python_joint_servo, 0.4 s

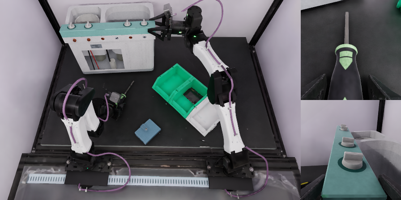R joints 20 146 137 14 -68 6, 539 52 311, 4 100 3, 100 -4 -1, 57. L joints -9 109 8 71 15 10, 308 209 12, 78 -39 -49, -45 -89 -1, 48. Camera -176 22 955, 47 3 -88, 4 -100 -1
right.servo_j([0.346, 2.556, 2.395, 0.248, -1.193, 0.096])
right.gripper.move(0.057)
left.servo_j([-0.151, 1.907, 0.134, 1.239, 0.266, 0.170])
left.gripper.move(0.048)

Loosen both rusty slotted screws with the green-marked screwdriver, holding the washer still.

right.servo_j([0.342, 2.556, 2.395, 0.248, -1.188, 0.103])
right.gripper.move(0.051)
left.servo_j([-0.144, 2.036, 0.095, 1.468, 0.267, 0.140])
left.gripper.move(0.003)
